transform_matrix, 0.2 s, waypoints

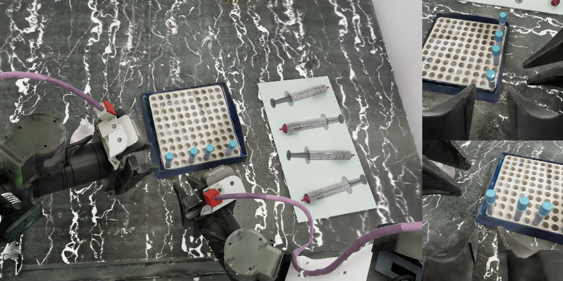R 219 -28 79, 84 52 -16, 53 -85 -1, 24. L 255 35 109, 42 -87 -26, -90 -44 -1, 39. Camera 23 15 703, 41 -13 -90, 1 -99 14
right matrix: 0.139 0.528 0.838 0.219 0.076 -0.849 0.523 -0.028 0.987 -0.009 -0.158 0.079; gripper: 0.024
left matrix: 0.103 -0.900 0.424 0.255 -0.240 -0.436 -0.867 0.035 0.965 -0.012 -0.261 0.109; gripper: 0.039

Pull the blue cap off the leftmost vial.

right matrix: 0.126 0.536 0.835 0.233 0.042 -0.844 0.535 -0.017 0.991 -0.032 -0.129 0.072; gripper: 0.023
left matrix: 0.099 -0.894 0.436 0.268 -0.235 -0.447 -0.863 0.014 0.967 -0.017 -0.255 0.091; gripper: 0.038
